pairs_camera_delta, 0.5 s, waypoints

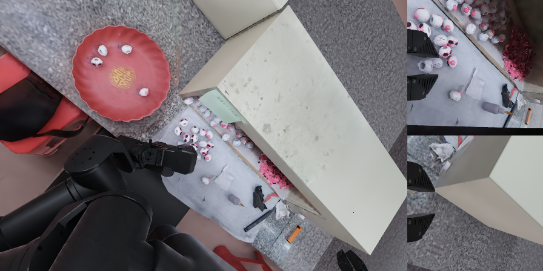R 491 413 873, -16 -63 76, 92 17 34, 35. L -39 73 774, 45 9 89, -22 97 1, 28. Camera 767, 38 9 -92

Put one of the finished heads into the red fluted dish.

R: position x=+0 y=+0 z=+0 rotation rx=+0.1 ry=+0.0 rz=+0.0 grip=-1 | L: position x=-38 y=-106 z=-124 rotation rx=-1.6 ry=+17.1 rz=-0.8 grip=-13
